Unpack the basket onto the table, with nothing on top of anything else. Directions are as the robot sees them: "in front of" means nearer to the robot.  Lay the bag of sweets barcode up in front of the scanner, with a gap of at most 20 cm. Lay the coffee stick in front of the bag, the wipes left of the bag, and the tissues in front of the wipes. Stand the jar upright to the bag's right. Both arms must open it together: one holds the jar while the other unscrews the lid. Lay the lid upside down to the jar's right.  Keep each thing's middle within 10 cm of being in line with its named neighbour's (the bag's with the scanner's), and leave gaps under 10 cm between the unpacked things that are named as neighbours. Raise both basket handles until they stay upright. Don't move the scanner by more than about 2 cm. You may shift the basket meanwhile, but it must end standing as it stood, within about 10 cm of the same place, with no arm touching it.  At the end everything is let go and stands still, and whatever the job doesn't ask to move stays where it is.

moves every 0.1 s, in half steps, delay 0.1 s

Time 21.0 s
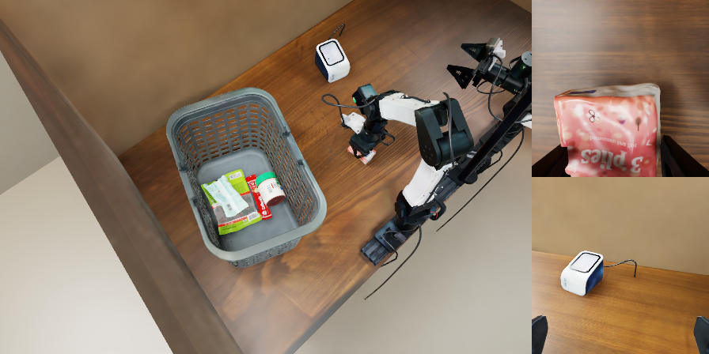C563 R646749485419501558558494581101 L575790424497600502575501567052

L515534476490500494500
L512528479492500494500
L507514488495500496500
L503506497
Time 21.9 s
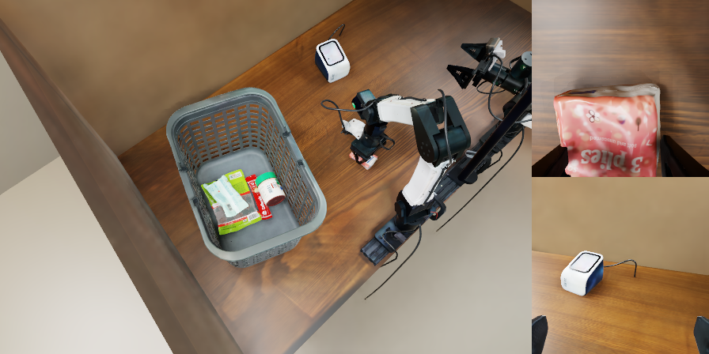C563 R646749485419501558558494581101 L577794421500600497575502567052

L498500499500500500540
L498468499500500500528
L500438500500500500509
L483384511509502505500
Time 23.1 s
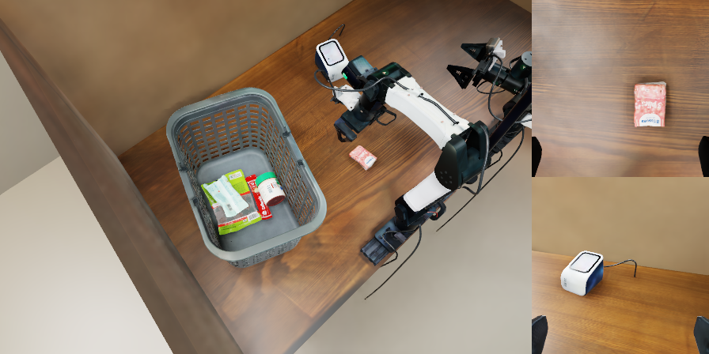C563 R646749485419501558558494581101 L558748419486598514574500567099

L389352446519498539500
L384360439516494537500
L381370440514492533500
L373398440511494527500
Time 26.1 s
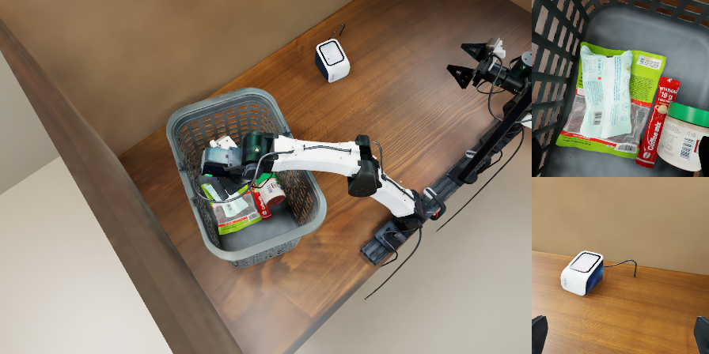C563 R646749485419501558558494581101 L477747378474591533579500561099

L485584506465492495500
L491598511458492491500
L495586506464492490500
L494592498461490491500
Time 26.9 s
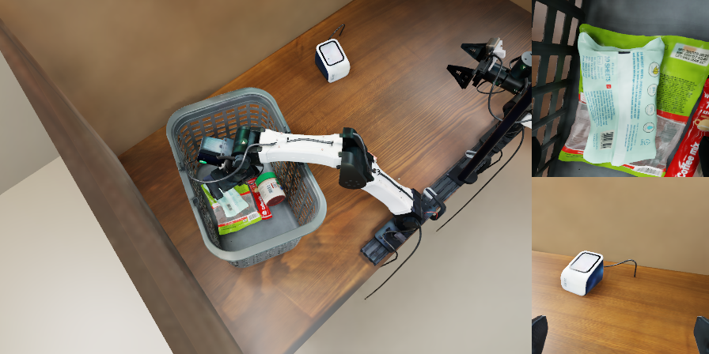C563 R646749485419501558558494581101 L472768382475597506578517560099

L498566490480492496500
L501560493484494494500
L503554497485494496500
L506548500488496495500
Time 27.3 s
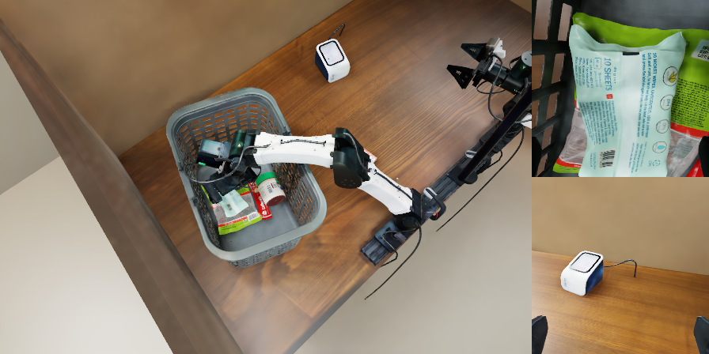C563 R646749485419501558558494581101 L470776381475597498577521561099

L507542501491496495500
L507540501493496496500
L506542500493496496500
L508544499493496496500
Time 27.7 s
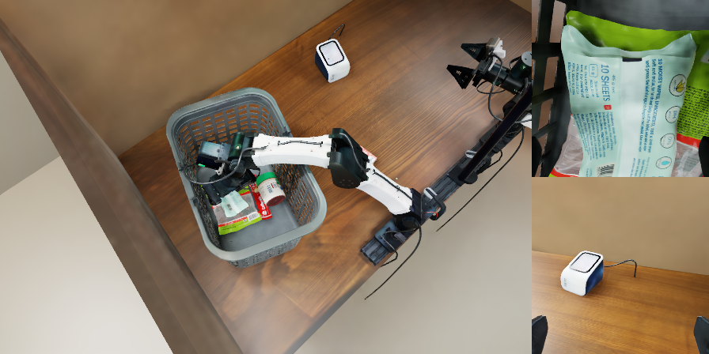C563 R646749485419501558558494581101 L469779381475597497577521561099

L508540499493498496500
L511534499494498495500
L508528499494498495500
L508524499493498496500
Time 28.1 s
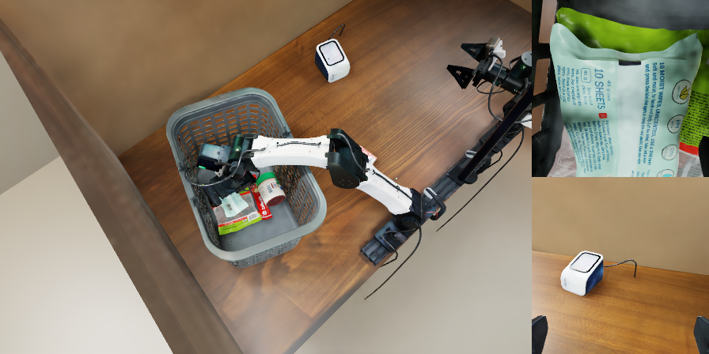C563 R646749485419501558558494581101 L469781381475597497577522561099

L508524499493498496500
L508520499494498498500
L508520499494498498500
L507516501494498498500
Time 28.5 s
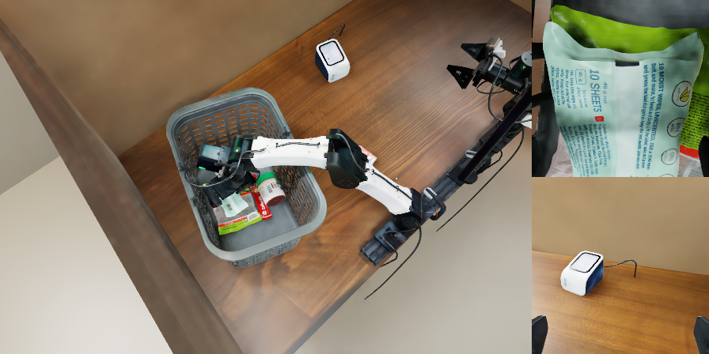C563 R646749485419501558558494581101 L470783381476597496577521561099

L504510501
L502506501
L501504498
hold
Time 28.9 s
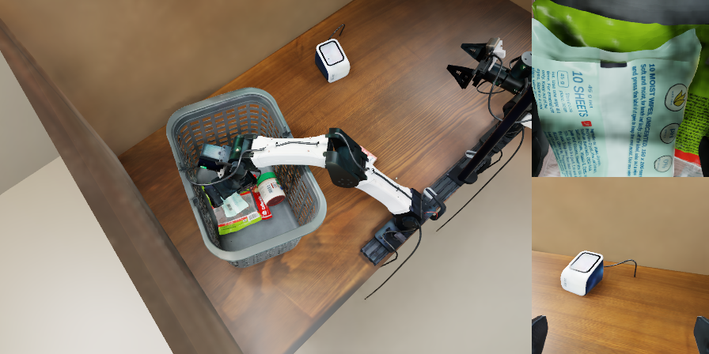C563 R646749485419501558558494581101 L470784381477597494577522560099

hold
hold
L500502500501500498495
L500502500501500498495
L500500500500500500493
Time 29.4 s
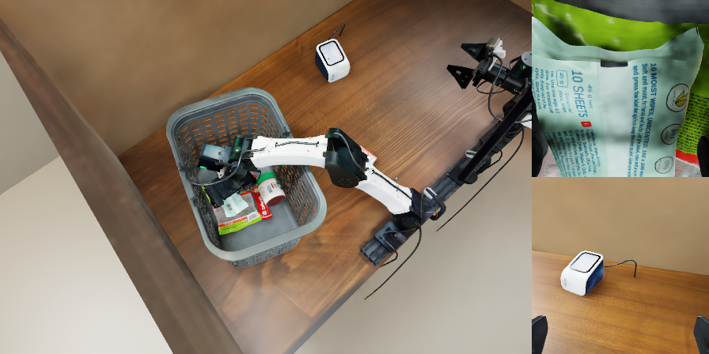C563 R646749485419501558558494581101 L470785381477597494576522561096

L498496499500500500493
L498494499500500500493
L500494500500500500493
L498494499502500501493
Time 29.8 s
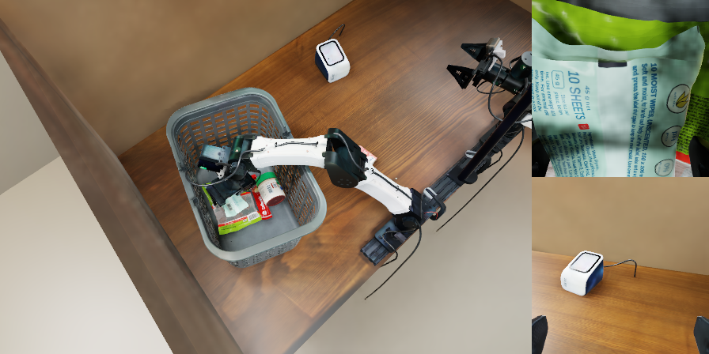C563 R646749485419501558558494581101 L471785381478597494577522561086

L497494500500500503493
L497494500500500503493
L497494500499500502493
L497494500502500501493
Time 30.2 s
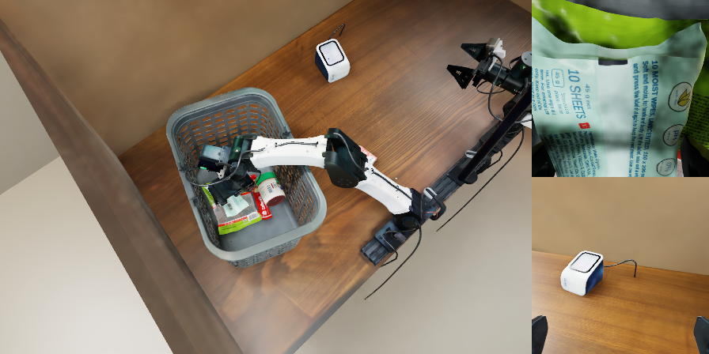C563 R646749485419501558558494581101 L471785381478597493577522561075

L497494500502500501493
L499494502502500501493
L497494503502500501493
L499496502502500501495
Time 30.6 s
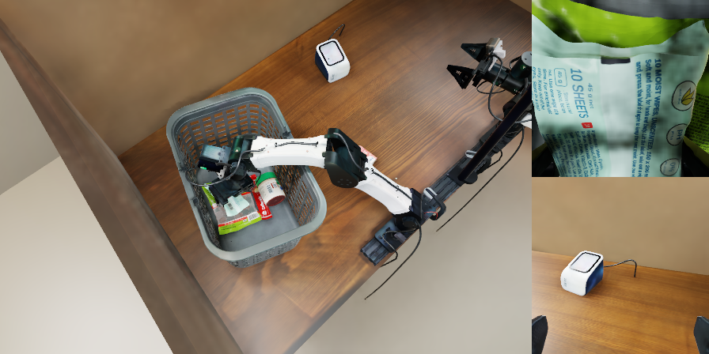C563 R646749485419501558558494581101 L471785381478597493577522561070

L497494500502500501495
L499476502502500501506
L497454503502500504500
L495430503502500507500
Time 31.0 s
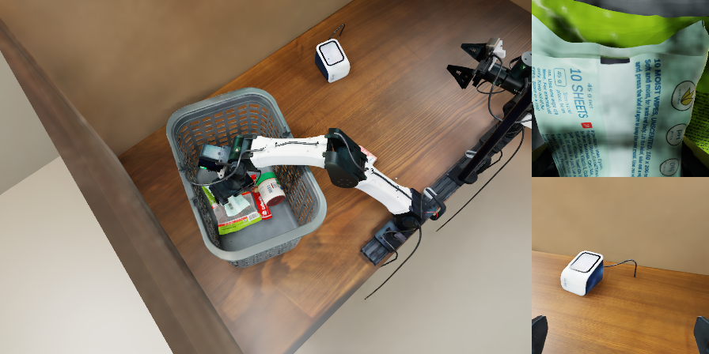C563 R646749485419501558558494581101 L471784381478597493577521561070

L493412502501500508500
L493406502502500510500
L490408502503500513500
L495438503502500510500
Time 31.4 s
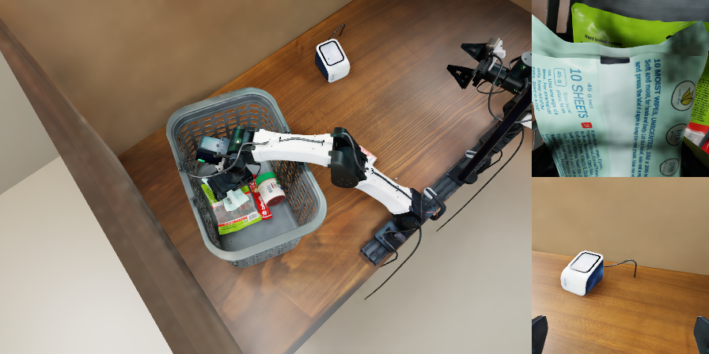C563 R646749485419501558558494581101 L471774381477597493576522561070

L495460503502500507500
L499474502
L499476502
L500484503
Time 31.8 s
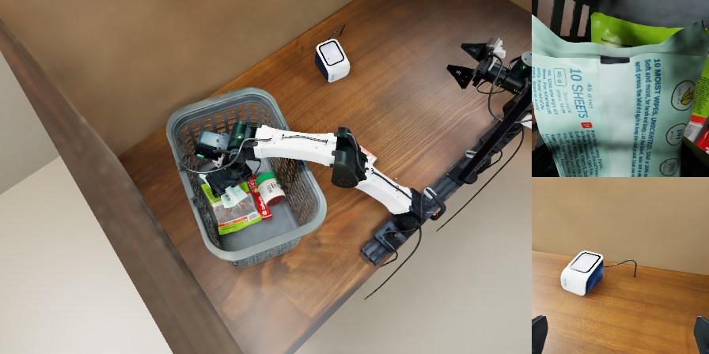C563 R646749485419501558558494581101 L470769381475597494576524561070

L502486501
L502486501
L502486501
L500486503
L500486503
L499486502
L499488502
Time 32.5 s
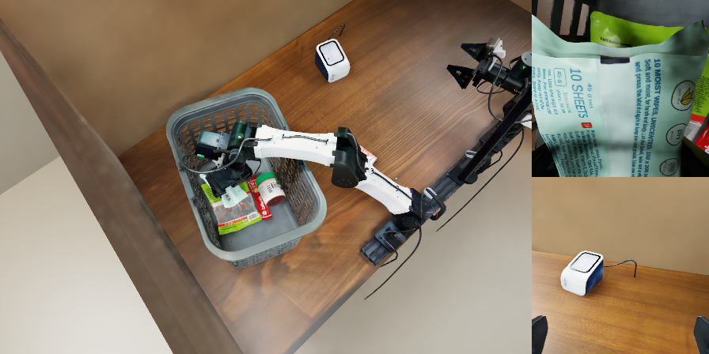C563 R646749485419501558558494581101 L470769381475597494576523561070

L499490502
L499494502
hold
hold
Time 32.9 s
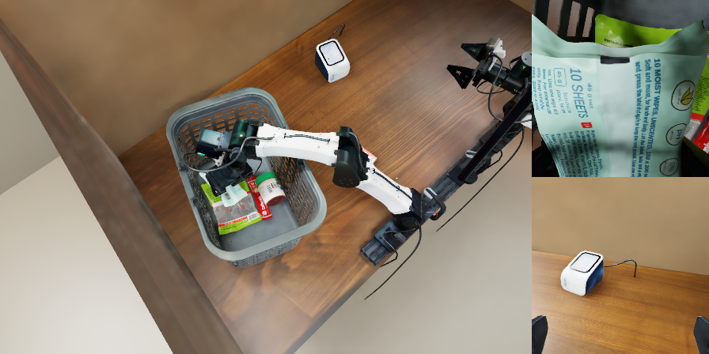C563 R646749485419501558558494581101 L470767381474596494576524561070

hold
L502460507498502509500
L504418514497504519500
L520370529491508529500
L533340538485512534500
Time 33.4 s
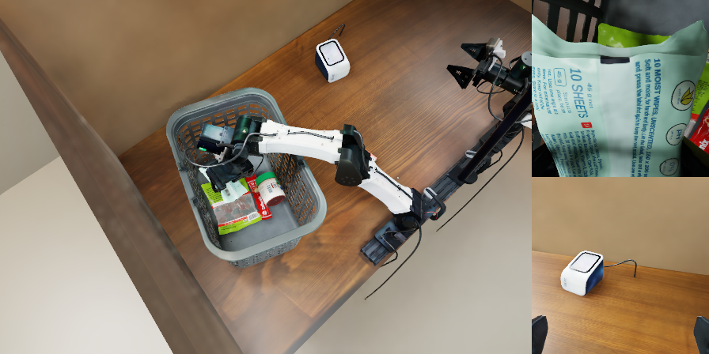C563 R646749485419501558558494581101 L470760383469595495575527560070

L556346545477514530500
L568366544471514525500
L576384543468514523500
L582388540468514523500
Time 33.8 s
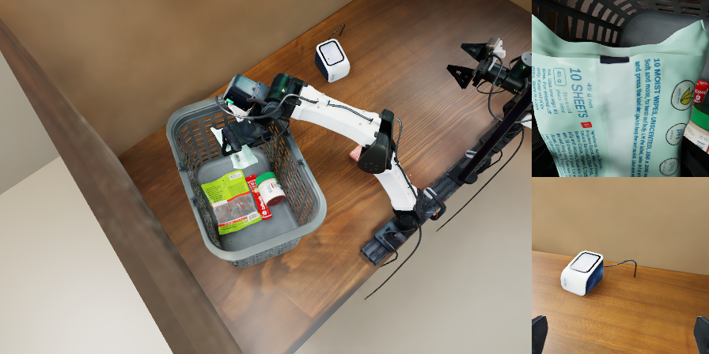C563 R646749485419501558558494581101 L481733395452588493575544549070

L594396540471514522500
L603400542475514523500
L614436551482512516500
L620476559489508507500
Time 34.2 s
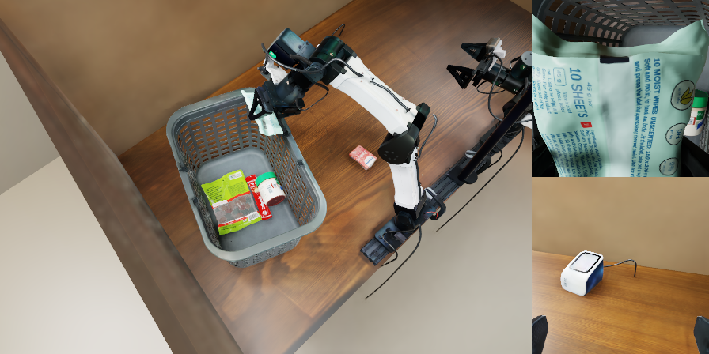C563 R646749485419501558558494581101 L499714406441580493574558534070

L612540568496502489500
L600584576502496476500
L588620579507488467500
L584636581511484459500
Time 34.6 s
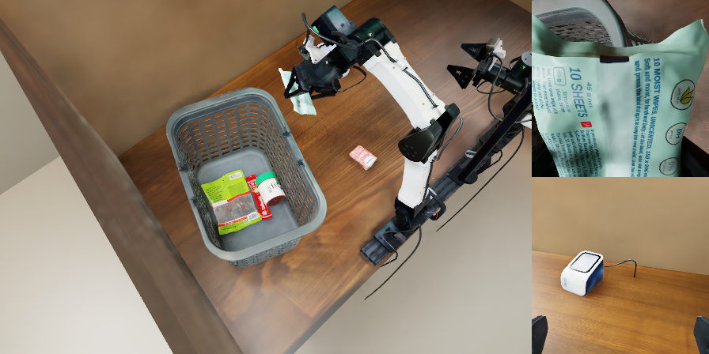C563 R646749485419501558558494581101 L520715420443582498579555529070

L579644580513476456500
L577648580514472455500
L575664579510468451500
L574680577505466447500
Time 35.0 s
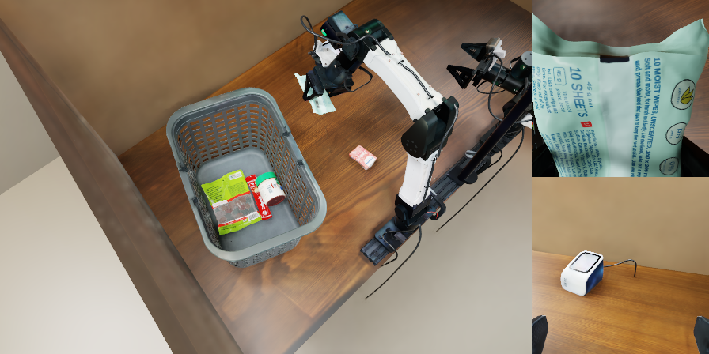C563 R646749485419501558558494581101 L534732433460592503585535539070

L574692570498462446500
L576694561495462446500
L574696546493462452500
L568698534490464455500
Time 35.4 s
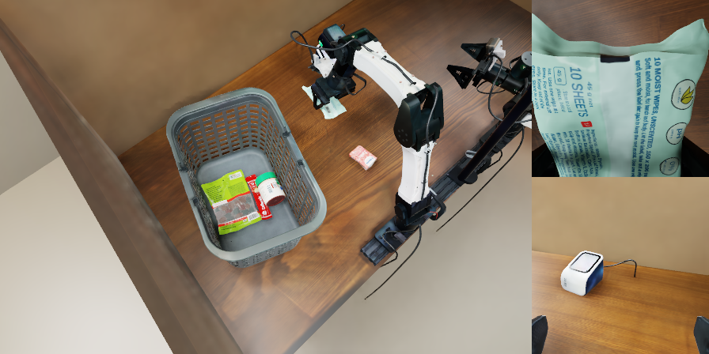C563 R646749485419501558558494581101 L543757446482598504583513554070

L556694511485470464500
L546690494485478472500
L534660481484486482500
L525632474483492486500
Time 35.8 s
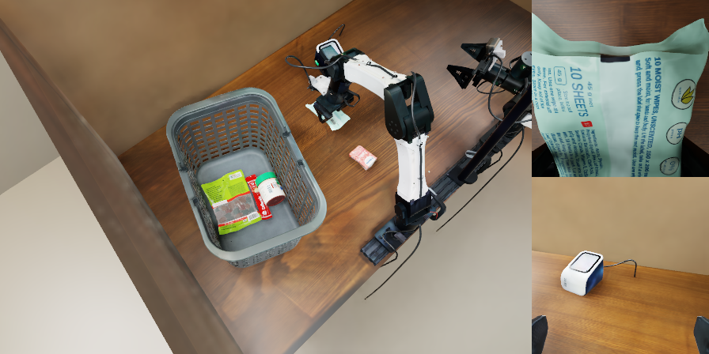C563 R646749485419501558558494581101 L550782451495600504576501565070

L517590473485496490500
L515566473486498491500
L513552475487500494500
L511550475487500494500
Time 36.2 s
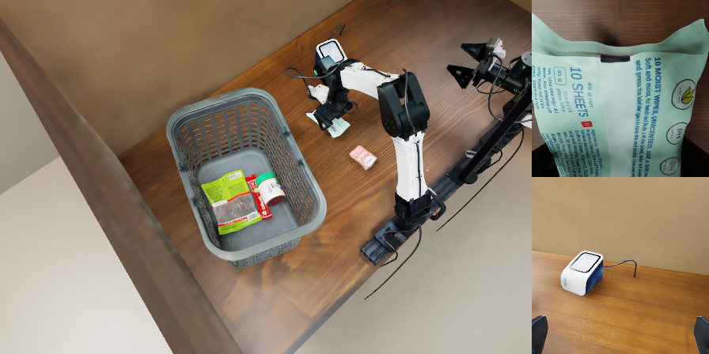C563 R646749485419501558558494581101 L551789451498600503575500567070

L512548473485500493500
L512548473485500493500
L509542476487500494500
L506526484493500496500
